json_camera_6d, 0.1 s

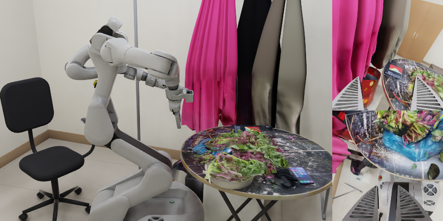R 70 69 1935, 13 78 61, -2 62 -78, 43. L 109 -122 2151, 94 32 11, 11 2 -99, 118. Base. Camera 852, 0 -94 -34
{"right": {"position": [0.070, 0.069, 1.935], "rotation": [0.991, -0.090, -0.102, -0.025, 0.621, -0.783], "gripper": 0.043}, "left": {"position": [0.109, -0.122, 2.151], "rotation": [0.323, -0.946, 0.017, 0.112, 0.020, -0.994], "gripper": 0.118}, "base": [0.000, 0.000, 0.000]}

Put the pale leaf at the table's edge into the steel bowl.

{"right": {"position": [0.096, 0.172, 1.855], "rotation": [0.939, 0.006, -0.345, -0.324, 0.354, -0.877], "gripper": 0.044}, "left": {"position": [0.109, -0.122, 2.151], "rotation": [0.322, -0.946, 0.017, 0.112, 0.020, -0.994], "gripper": 0.118}, "base": [0.000, 0.000, 0.000]}
